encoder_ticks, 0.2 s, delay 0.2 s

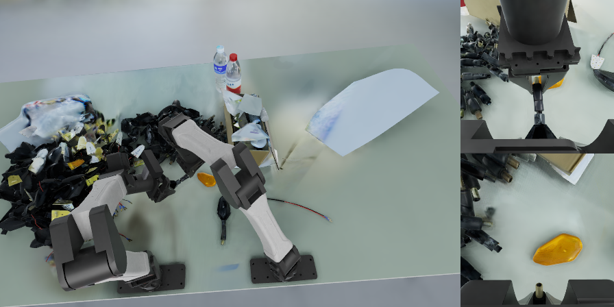R joints 40 130 113 -76 10 97, 325 89 55, 8 -16 -98, -84 -55 2, 14. L joints 14 83 42 -29 51 65, 282 158 52, 39 -71 -59, -87 -49 1, 48. Camera -97 -44 844, 53 -2 -85, -6 -100 -2
2502,3524,3333,1187,2162,3147,14,2207,2992,2520,1717,2633,2783,48

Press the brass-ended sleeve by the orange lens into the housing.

2522,3496,3275,1260,2073,3148,0,2197,3007,2538,1751,2709,2791,37
